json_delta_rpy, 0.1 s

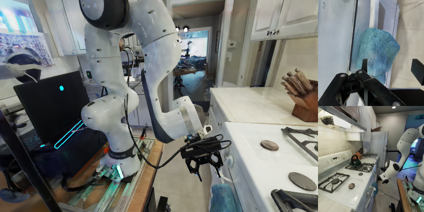R 392 -22 -57, 39 -27 -88, -92 -17 -36, 69. Camera 314 -424 431, -25 89 -39, 97 25 -7

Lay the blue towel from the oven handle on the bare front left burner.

{"arm": {"position": {"x": 4.0, "y": -1.7, "z": -5.5}, "rotation": {"roll": 0.0, "pitch": -0.7, "yaw": 0.2}, "grip": 0.80}}
